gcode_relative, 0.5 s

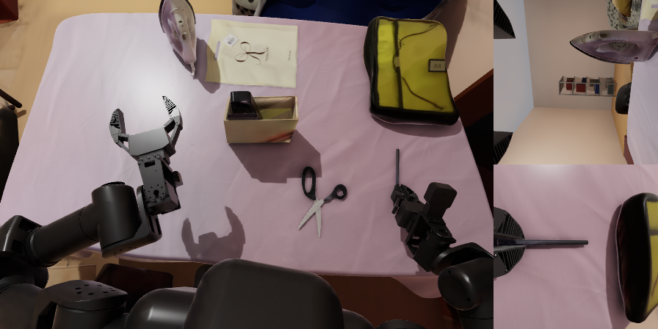R 375 -400 19, 72 -3 -69, -4 -100 1, 7. L 448 288 274, 91 41 -4, -41 91 -1, 94. Camera 149 22 852, 29 3 -96, 11 -99 0

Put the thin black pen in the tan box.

T1 G91 G1 X0.4 Y-0.2 Z18.7 A0.2 B0.1 C0.0 S0.0
